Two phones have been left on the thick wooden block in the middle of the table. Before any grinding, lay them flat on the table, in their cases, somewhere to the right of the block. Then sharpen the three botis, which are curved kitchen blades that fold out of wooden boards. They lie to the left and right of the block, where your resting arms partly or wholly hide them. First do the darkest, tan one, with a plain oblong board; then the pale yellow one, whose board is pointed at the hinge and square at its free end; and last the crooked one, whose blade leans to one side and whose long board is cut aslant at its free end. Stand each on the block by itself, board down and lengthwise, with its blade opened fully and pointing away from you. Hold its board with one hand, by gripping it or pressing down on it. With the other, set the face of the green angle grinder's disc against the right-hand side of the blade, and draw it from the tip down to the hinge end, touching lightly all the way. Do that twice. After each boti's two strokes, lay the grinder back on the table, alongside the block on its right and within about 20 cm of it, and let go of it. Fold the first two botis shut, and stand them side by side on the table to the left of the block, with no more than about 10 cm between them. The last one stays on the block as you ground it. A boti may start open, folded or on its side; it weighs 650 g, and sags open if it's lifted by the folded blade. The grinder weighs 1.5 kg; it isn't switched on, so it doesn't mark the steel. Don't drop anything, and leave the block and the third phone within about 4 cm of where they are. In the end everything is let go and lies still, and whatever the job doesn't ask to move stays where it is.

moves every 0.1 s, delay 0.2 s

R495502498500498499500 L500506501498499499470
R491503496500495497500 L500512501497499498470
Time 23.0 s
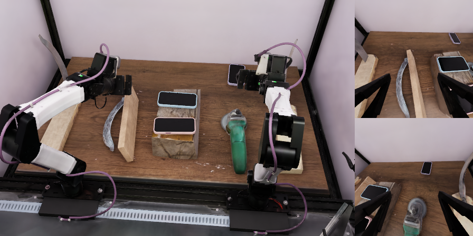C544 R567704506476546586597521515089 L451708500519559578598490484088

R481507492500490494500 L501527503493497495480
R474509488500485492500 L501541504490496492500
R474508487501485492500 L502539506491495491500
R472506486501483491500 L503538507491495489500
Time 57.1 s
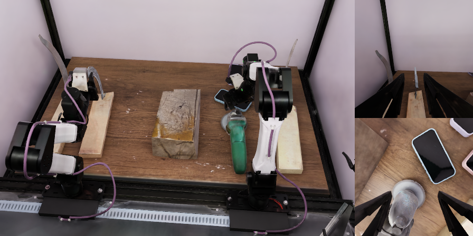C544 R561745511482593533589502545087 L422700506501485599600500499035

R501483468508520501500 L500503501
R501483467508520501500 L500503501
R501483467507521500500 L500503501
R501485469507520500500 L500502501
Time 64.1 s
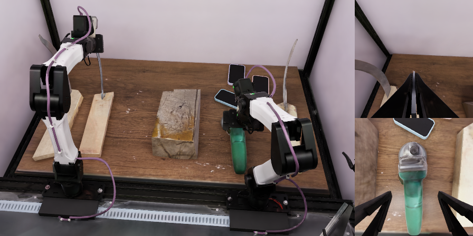C544 R560738476503589546600500494087 L423696550501552585600499499003

L499529519477501500500
L499531521479501500500
L499532521480501500500
L499530517482501500500
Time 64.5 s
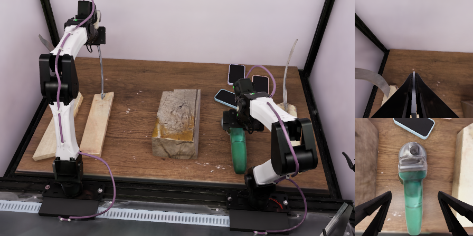C544 R560738476503589546600500494087 L424700560501566575600500499003

L499533521486501500500
L499534523491501500500
L499531518492501499500
L499536525496501499500
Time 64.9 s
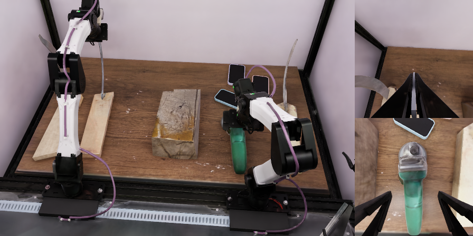C544 R560738476503589546600500494087 L424704568501574567600500500003

L499539528499501499500
L499534522
L499540528500501499500
L499544531501501499500
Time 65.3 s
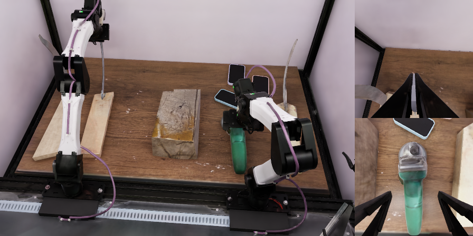C544 R560738476503589546600500494087 L424709576500574567600500500003

L499540525
L499544526502501499500
L499547526502501499500
L499547525
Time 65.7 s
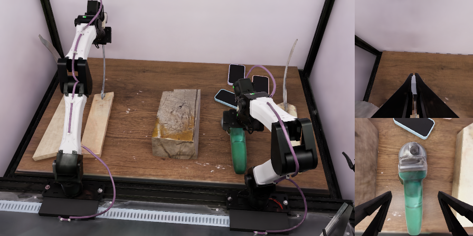C544 R560738476503589546600500494087 L424716583500572569600500499003

L499546523502501499500
L499538516
L498527508
L499519502
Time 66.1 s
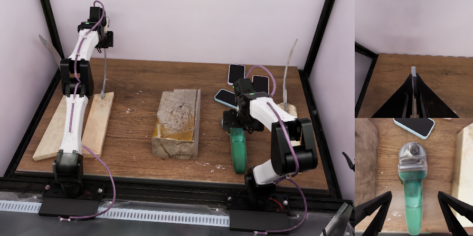C544 R560738476503589546600500494087 L424724589500569572600500499003

L499514498496501499500
L499508493495501499500
L499502490495501499500
L499497492497501499500
